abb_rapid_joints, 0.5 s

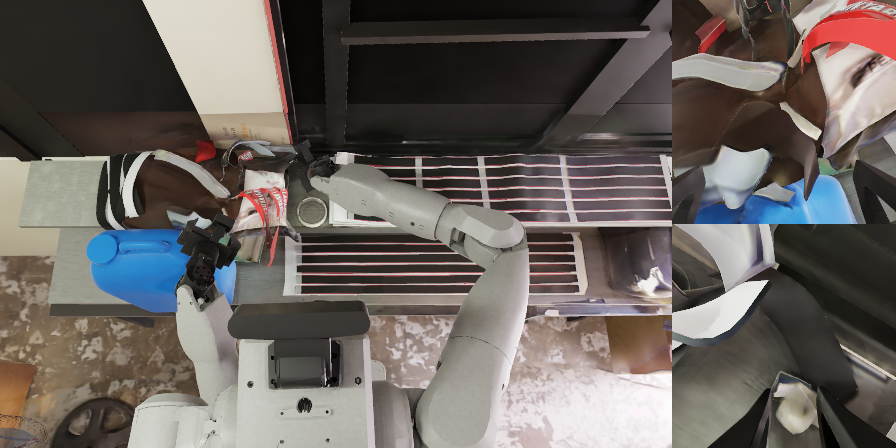R joints -67 -29 93 85 -101 -37 -38, 666 17 303, 45 20 -87, 49 -87 5, 29. L joints -15 -5 7 -141 -69 46 67, 443 251 461, 78 1 -62, -33 -84 -43, 89. Camera 62 -40 1580, 33 -1 -94, -2 -100 0
T_ROB_R: MoveAbsJ [-66.7,-29.2,93.0,84.7,-101.2,-37.3,-38.3], vmax, fine, tool0;
T_ROB_R: g_MoveTo 28.5;
T_ROB_L: MoveAbsJ [-15.1,-5.2,6.7,-140.7,-69.2,45.9,66.7], vmax, fine, tool0;
T_ROB_L: g_MoveTo 88.9;

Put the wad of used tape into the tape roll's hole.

T_ROB_R: MoveAbsJ [-67.8,-32.7,91.5,91.3,-105.1,-38.9,-42.7], vmax, fine, tool0;
T_ROB_R: g_MoveTo 0.0;
